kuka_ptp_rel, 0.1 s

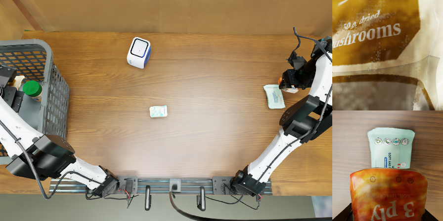R joints -29 134 130 -87 0 -33, 396 -471 135, 2 -1 -100, 3 -100 1, 52. L joints 46 106 123 -88 -12 51, 244 555 298, 6 37 -93, -2 -93 -37, 82. Camera 11 48 914, 33 -1 -94, 1 -100 1

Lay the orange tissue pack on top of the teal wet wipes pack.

R: PTP_REL {A1 0.05, A2 -0.09, A3 -0.06, A4 0.03, A5 -0.09, A6 0.03}
R: GRIP(48.5)
L: PTP_REL {A1 0.64, A2 0.82, A3 -4.28, A4 2.64, A5 -0.07, A6 -0.14}
L: GRIP(78.4)
